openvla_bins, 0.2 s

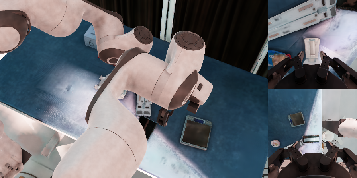R 109 71 1018, -4 55 83, -51 71 -49, 85. L -59 -30 1346, -27 43 86, -40 76 -51, 55. Camera 1193, 0 -54 -84

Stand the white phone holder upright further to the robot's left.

128 128 128 128 128 128 255 126 131 134 128 128 128 165
